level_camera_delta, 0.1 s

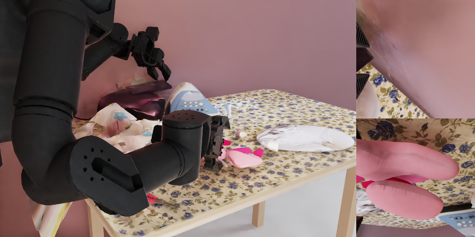R 126 388 924, 37 44 82, 19 -90 40, 93. L -71 308 1483, 20 68 71, 95 4 -30, 36. Camera 455, 0 32 95, 100 0 0

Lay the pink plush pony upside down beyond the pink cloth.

R495498490500500500504 L509519536495505499495
